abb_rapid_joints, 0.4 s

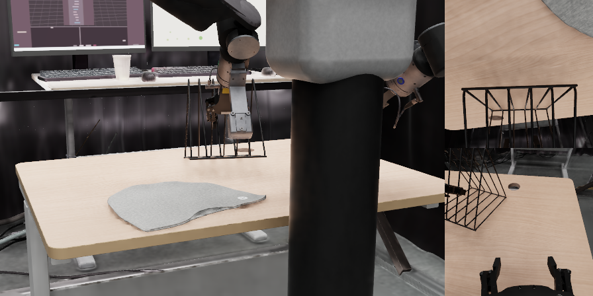R joints -60 10 3 -128 6 12 2, 267 -219 134, 82 11 -56, 13 -99 -1, 70. L joints -73 17 121 -95 67 11 -56, 446 -18 108, 66 -18 -73, 26 97 0, 35. Camera -747 496 320, 90 -38 -20, -39 -92 0
T_ROB_R: MoveAbsJ [-59.5,10.1,3.0,-127.8,6.3,11.7,2.1], vmax, fine, tool0;
T_ROB_R: g_MoveTo 70.4;
T_ROB_L: MoveAbsJ [-73.4,17.1,121.4,-95.2,66.9,11.5,-56.1], vmax, fine, tool0;
T_ROB_L: g_MoveTo 34.9;

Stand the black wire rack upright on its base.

T_ROB_L: MoveAbsJ [-70.0,16.6,124.8,-95.0,73.8,18.6,-57.7], vmax, fine, tool0;
T_ROB_L: g_MoveTo 0.0;
